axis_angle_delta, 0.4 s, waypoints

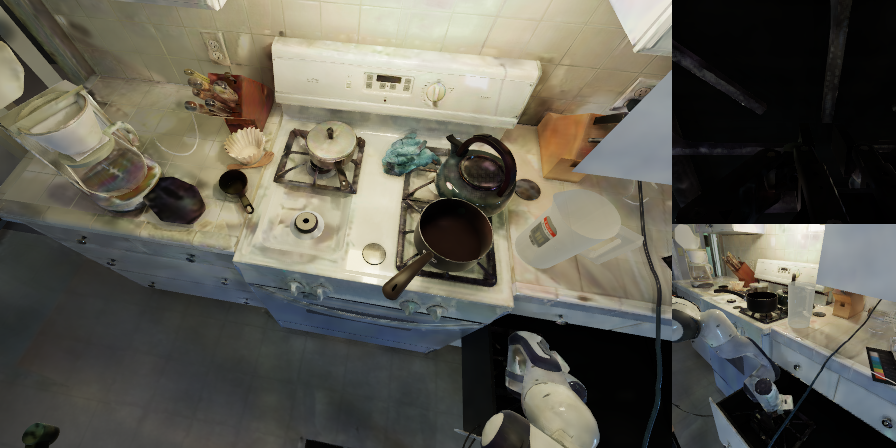R 526 -411 -436, 32 -2 -95, -1 100 -2, 21. Camera 331 209 804, 46 8 -89, 17 -99 0

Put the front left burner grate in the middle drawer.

position: -0.5 0.6 -1.5; rotation: 0.96 0.26 -0.09 1.6; gripper: 6.1
